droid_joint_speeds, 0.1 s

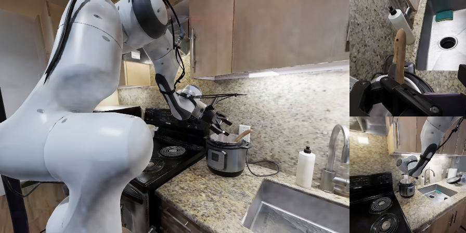R joints 37 23 -25 -112 -64 129 -30, 675 -1 295, 42 -74 -54, -89 -21 -40, 83. Camera -52 -274 496, 72 67 -17, 67 -74 -3

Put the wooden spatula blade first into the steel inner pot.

[-0.03, -0.01, 0.02, -0.02, -0.02, 0.01, 0.00, 0.00]
